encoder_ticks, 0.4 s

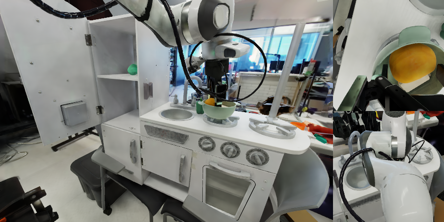R joints -7 58 -5 -48 4 122 48, 851 -135 77, 27 -3 -96, 82 53 21, 74. Camera 349 -269 209, 77 55 -32, 59 -81 2
1971,2711,1996,1497,2098,3431,2599,74

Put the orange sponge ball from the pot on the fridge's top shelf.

1974,2717,1995,1484,2096,3463,2601,74
